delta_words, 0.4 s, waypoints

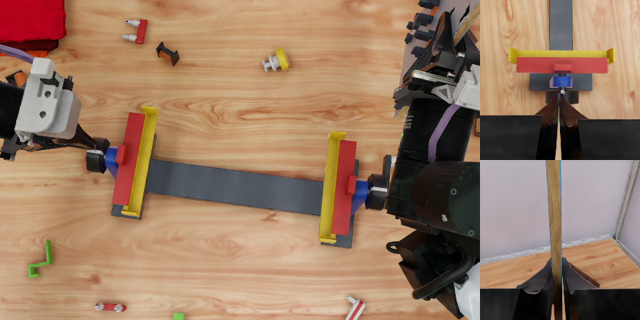R 207 466 253, 26 -21 94, 97 3 -26, 8. L -188 603 172, 80 59 -11, -14 0 -99, 0. Camera 755, 0 97 24, 100 0 0

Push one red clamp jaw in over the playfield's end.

R left 12 up 10 away 1 tipaway 1 ccw 1 tipright 3 close 8 L right 0 tipaway 0
